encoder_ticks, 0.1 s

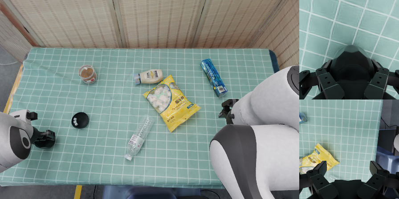R joints -1 -41 1 -154 1 113 46, 330 -248 310, 1 0 -100, -100 2 -1, 85. L joints 28 15 1 -148 0 163 -27, 382 465 29, 0 1 -100, 19 -98 -1, 71. Camera 224 -23 860, 37 0 -93, -5 -100 -2
2038,1576,2058,296,2056,3336,2567,85,2364,2216,2061,359,2053,3905,1737,71

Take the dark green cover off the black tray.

2038,1576,2058,296,2056,3336,2567,85,2366,2216,2056,360,2047,3905,1741,31
